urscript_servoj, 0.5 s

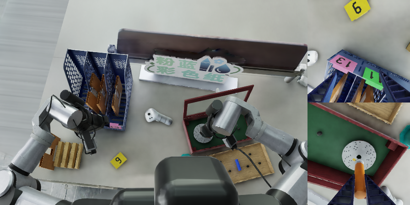R joints -48 -56 47 -113 -62 87 112, 341 -183 108, 2 1 -100, -61 80 0, 18. L joints -29 68 -22 -104 83 82 -135, 343 273 140, -3 -27 -96, -25 93 -26, 78. Camera 71 49 1255, 33 0 -94, -2 -100 0
servoj([-0.8336, -0.9737, 0.8218, -1.9657, -1.0828, 1.5221, 1.9607]) # right
rq_move(210) # right
servoj([-0.5032, 1.1849, -0.3912, -1.8211, 1.4447, 1.4397, -2.3648]) # left
rq_move(64) # left

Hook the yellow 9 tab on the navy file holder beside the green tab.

rq_move(255) # right
servoj([-0.6533, 0.9508, -0.5483, -1.2712, 1.6036, 1.6873, -2.5136]) # left
rq_move(63) # left
